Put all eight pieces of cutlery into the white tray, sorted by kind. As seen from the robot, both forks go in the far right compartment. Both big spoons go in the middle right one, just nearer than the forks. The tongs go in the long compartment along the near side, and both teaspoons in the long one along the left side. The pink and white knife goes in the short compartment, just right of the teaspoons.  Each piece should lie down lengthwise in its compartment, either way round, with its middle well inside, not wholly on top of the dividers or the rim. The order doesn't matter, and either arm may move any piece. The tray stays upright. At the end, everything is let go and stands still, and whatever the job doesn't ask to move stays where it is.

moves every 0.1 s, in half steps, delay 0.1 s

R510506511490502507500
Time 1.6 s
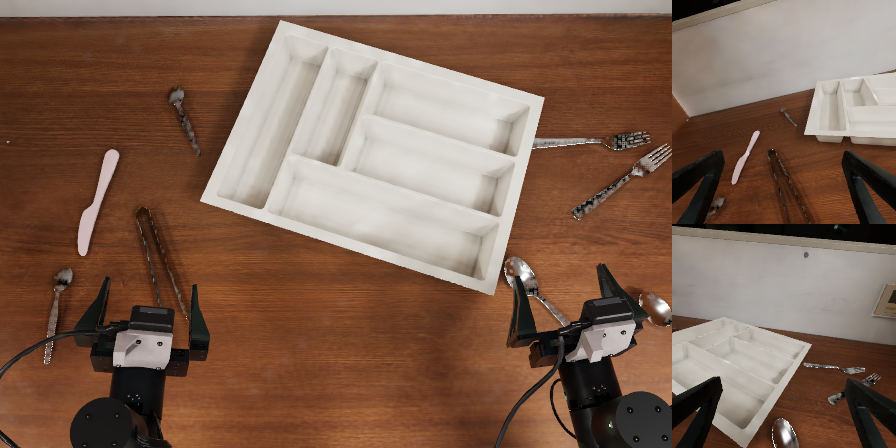C569 R570679298488507599599491512095 L452684295500513599597523497094

R520510523482502511500
R534518540466506522492
R541506550460508530492
R546492563456512537489
R550490572456516539493
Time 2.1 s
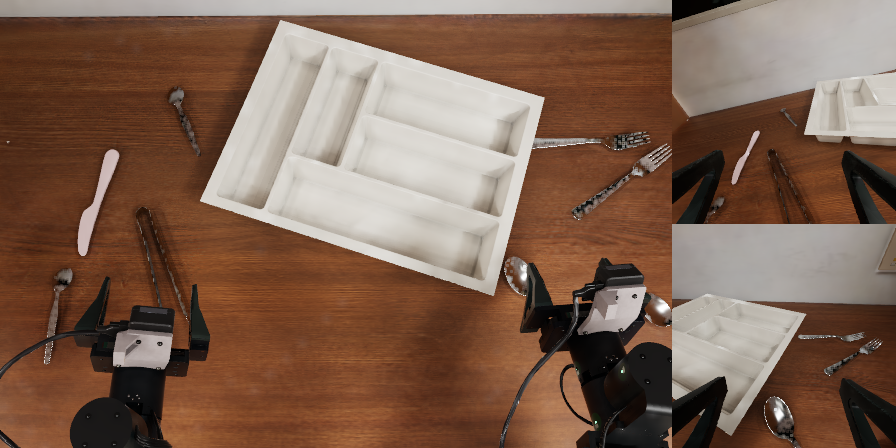C569 R578689305494536593600505505084 L452684295500513599597523497094

R554492578456522539490
R558496580455526536493
R563498582456534533490
R571494586458538529493
R577496586456546524491
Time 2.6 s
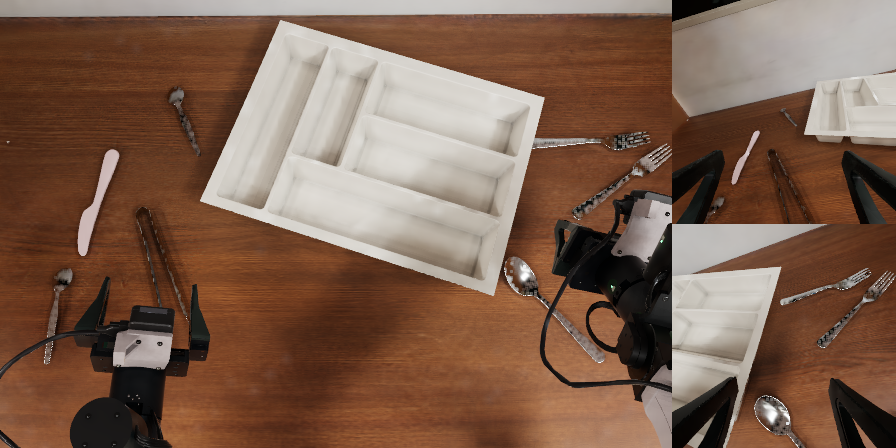C569 R588696319494571570595527481068 L452684295500513599597523497094

R583500587457552517493
R588504587457556511490
R590508586457560507493
R593516585457562502491
R593522585458564496493
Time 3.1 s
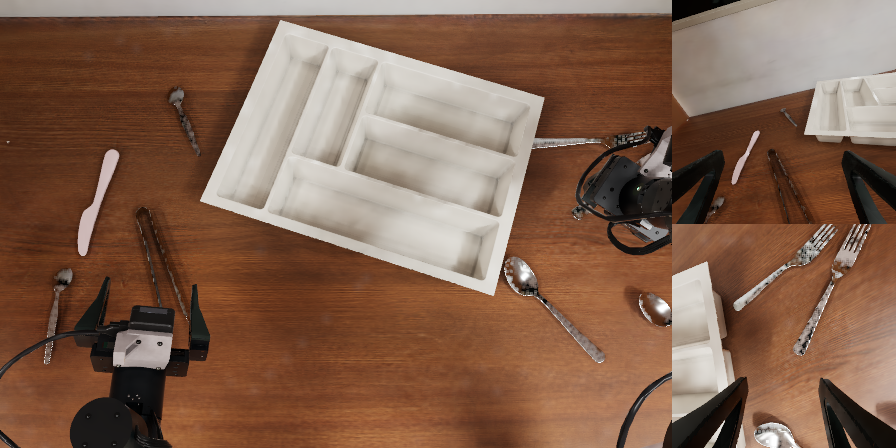C569 R600702333500593536580521444052 L452684295500513599597523497094

R588532581462562491492
R583540574466558487495
R567544555478546485500
R551546541489534486500
R536526523496522489500
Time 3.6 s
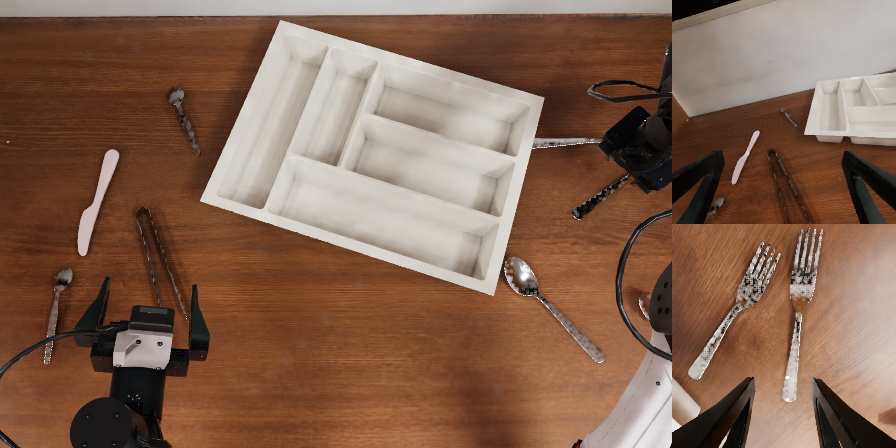C569 R612713345509599510560502420045 L452684295500513599597523497094

R525506514498514490500
R519494511502510492500
R518490513503508493500
R515494509501506494500
R515494509501504494500
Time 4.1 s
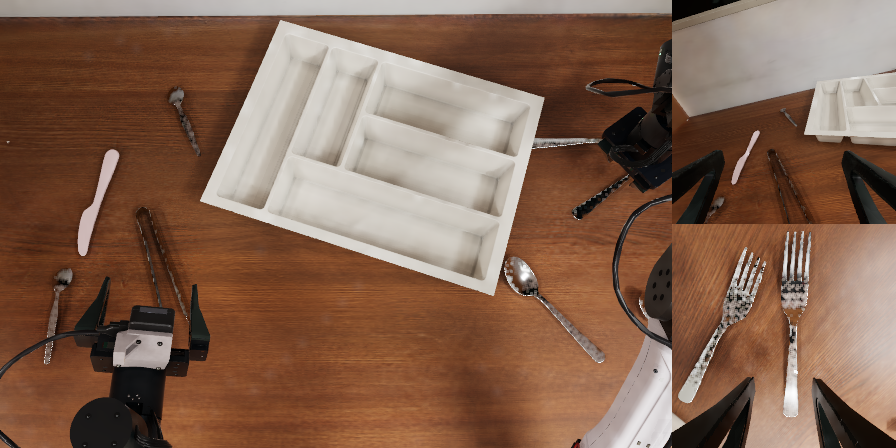C569 R613715346512599508556500417045 L452684295500513599597523497094

R515496507500504496500
R508502502
R506502501
R504502500
hold
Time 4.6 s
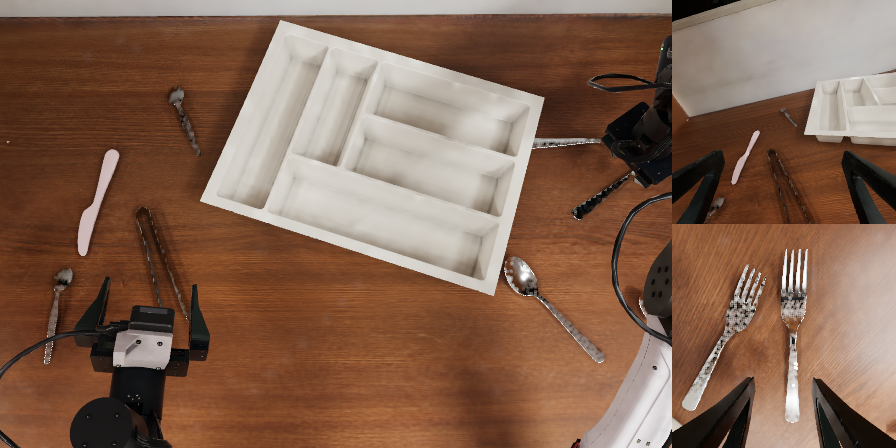C569 R615714347514599508555499417045 L452684295500513599597523497094

hold
hold
R507524494500498500500
R510548492
R509568485
R503582470492494503500
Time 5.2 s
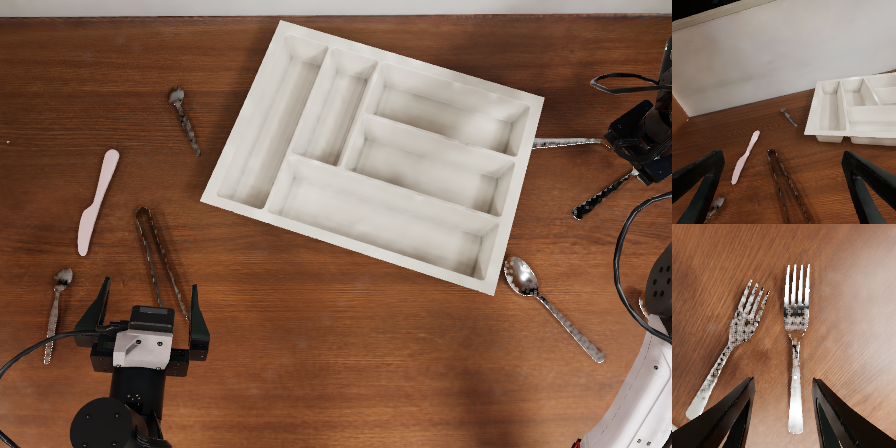C569 R617717348515598512554502416045 L452684295500513599597523497094

R497574474492494503500
R491560476492494503500
R491544481492494503500
R491534482494494504500
R491528482495494502500
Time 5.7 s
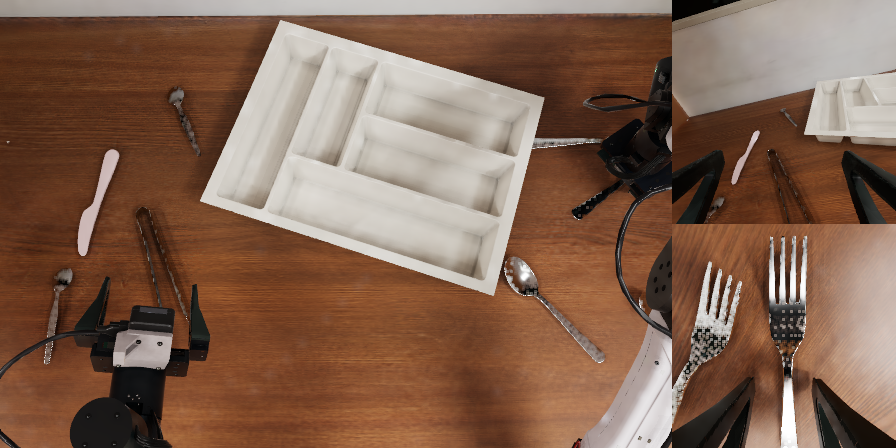C569 R618726347515598510555500416045 L452684295500513599597523497094

R491524482495494502500
R491520482495496502500
R492518485495496502500
R492518485495496502500
R492518485495496502500
R492518485495496502500
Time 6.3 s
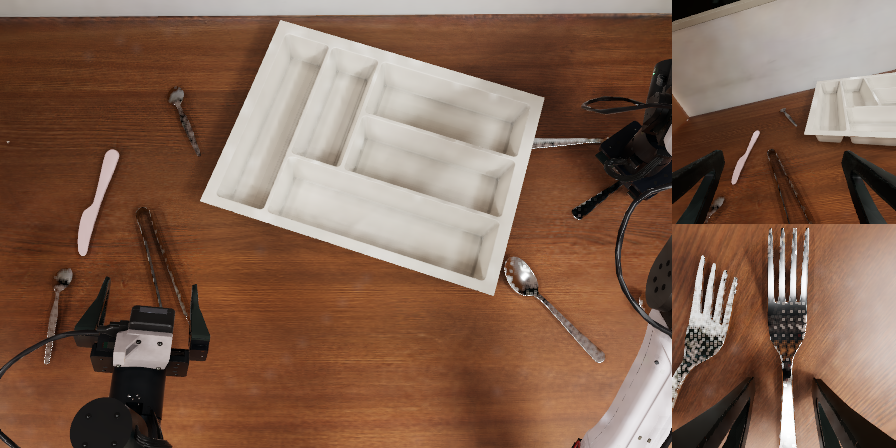C569 R618726347515598510555500417045 L452684295500513599597523497094

R492518485495496502500
R492516485495496502460 L498506523491498496500
R492516485495498502460 L499512546482496492500
R491518481492498503480 L495530582464492483489
R491516481492498503493 L495516606461488480489
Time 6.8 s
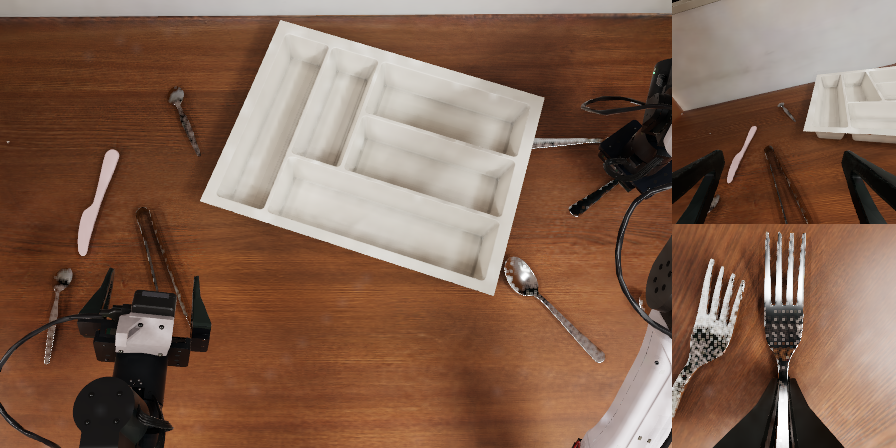C569 R618726348515598512556501417008 L452690301500526597598520495089

R491516481492498503493 L491500635459482474485
R491514481492498503493 L490500650457478474490
R491484481492498503493 L490498659460472473486
R493452481492498503493 L491496661462470473491
R481404493495486502493 L491498663463466476487
